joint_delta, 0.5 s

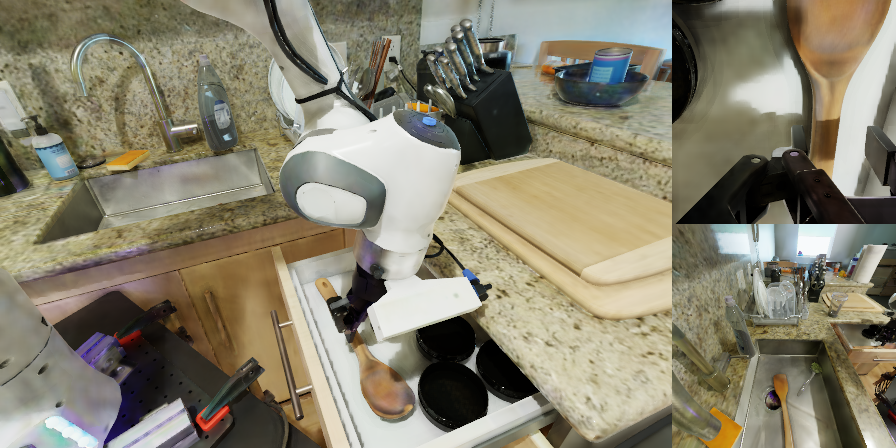R joints -19 21 -17 -142 32 149 -124, 340 -244 87, -3 22 -97, -84 52 14, 45. Camera 44 -436 522, 66 51 -55, 57 -82 -7

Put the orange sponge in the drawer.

R515472496482486496526499
